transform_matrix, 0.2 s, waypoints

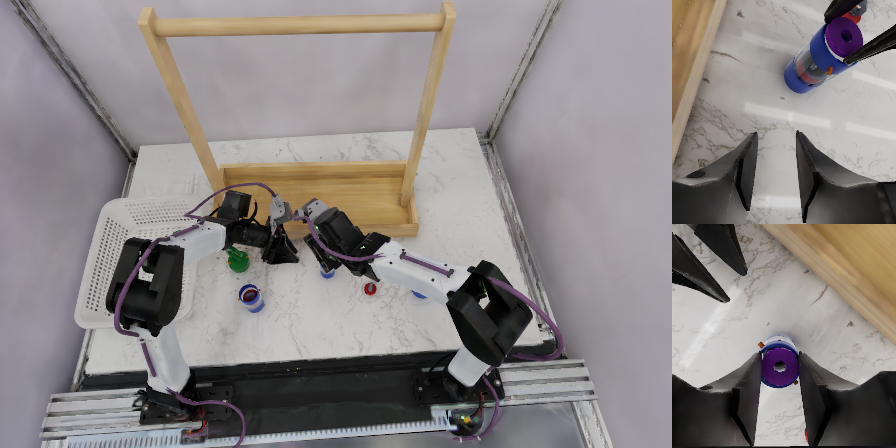R 312 -22 99, 53 42 -74, 62 -79 0, 30. L 340 59 56, -2 -89 -46, -93 -15 33, 30. Camera -105 -36 965, 50 -2 -87, -6 -100 -1
right matrix: 0.576 0.619 0.533 0.312 0.458 -0.785 0.416 -0.022 0.677 0.005 -0.736 0.099; gripper: 0.030
left matrix: 0.362 -0.932 -0.018 0.340 -0.435 -0.152 -0.888 0.059 0.824 0.329 -0.460 0.056; gripper: 0.030

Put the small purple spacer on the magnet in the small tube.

right matrix: 0.573 0.621 0.535 0.311 0.457 -0.784 0.420 -0.022 0.680 0.004 -0.733 0.102; gripper: 0.001
left matrix: 0.363 -0.932 -0.018 0.340 -0.435 -0.152 -0.888 0.059 0.824 0.330 -0.460 0.056; gripper: 0.031
